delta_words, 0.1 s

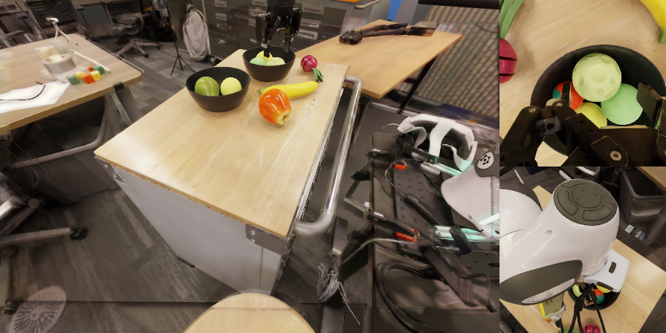R 78 222 663, 1 100 -1, -83 0 -56, 74. Camera 305, -1 74 67, 100 2 0

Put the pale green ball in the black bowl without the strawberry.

R right 1 down 39 away 2 tipaway 1 ccw 1 close 1
